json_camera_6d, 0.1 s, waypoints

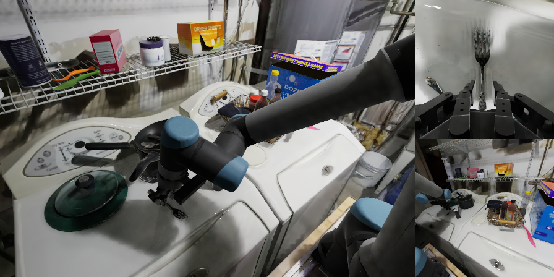R -122 178 630, -23 68 70, -63 45 -63, 26. Camera 561, 2 -81 -59
{"arm": {"position": [-0.122, 0.178, 0.630], "rotation": [0.741, 0.588, -0.325, -0.632, 0.445, -0.635], "gripper": 0.026}}

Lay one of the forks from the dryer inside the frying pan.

{"arm": {"position": [-0.122, 0.176, 0.631], "rotation": [0.738, 0.593, -0.323, -0.634, 0.443, -0.634], "gripper": 0.026}}
